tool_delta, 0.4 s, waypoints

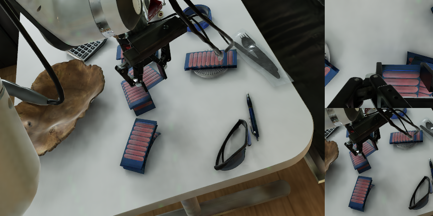R -191 644 567, 4 99 -13, -82 -4 -57, 56. Camera 717, -21 78 59, 97 25 0

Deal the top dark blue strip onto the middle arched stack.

R489538504500502525489
